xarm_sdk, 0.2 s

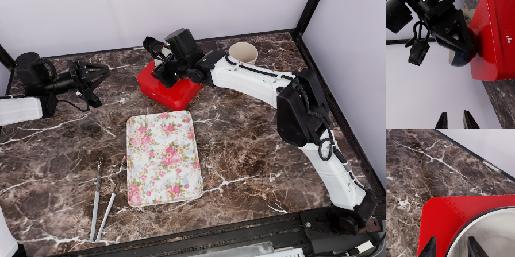R 521 25 107, 57 55 -61, 71 -71 2, 34. L 511 181 147, 27 -96 -6, 1 7 -100, 18. Camera -35 4 716, 48 -8 -88, -16 -99 0
right.set_servo_cartesian([521.3, 25.0, 106.8, 178.5, -52.5, 46.3])
right.set_gripper_position(301)
left.set_servo_cartesian([511.4, 180.9, 146.6, -93.5, 1.7, -164.5])
left.set_gripper_position(162)

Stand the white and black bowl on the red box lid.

right.set_servo_cartesian([516.6, 17.2, 139.1, 177.8, -53.3, 46.5])
right.set_gripper_position(300)
left.set_servo_cartesian([511.2, 180.8, 146.4, -93.5, 1.7, -164.5])
left.set_gripper_position(156)
